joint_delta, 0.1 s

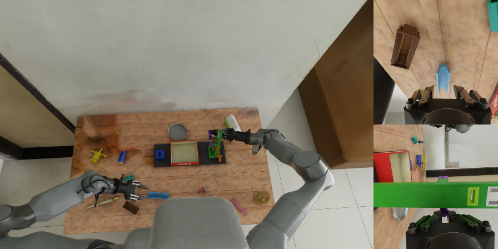R joints 23 41 -113 62 -39 37 71, 543 -163 176, 24 97 -9, 1 9 100, 13. L joints 139 15 -65 -112 145 9 -37, 270 166 73, -7 -68 -73, 100 -10 0, 42. Camera 48 -18 1272, 44 -2 -90, -4 -100 0

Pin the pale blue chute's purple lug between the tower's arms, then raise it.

R495507502487503506505487 L500500500500500500500499
